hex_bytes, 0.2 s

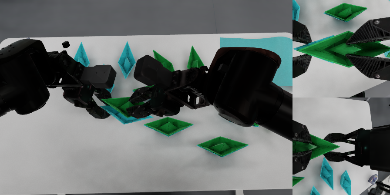R -46 659 276, -65 74 14, 21 -1 98, 16. L -119 729 292, 39 92 -8, -20 0 -98, 21. Camera 857, 0 91 42, 100 0 0

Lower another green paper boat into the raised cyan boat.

7BA7F18BC800800800DB380080B8187F6803802CDF
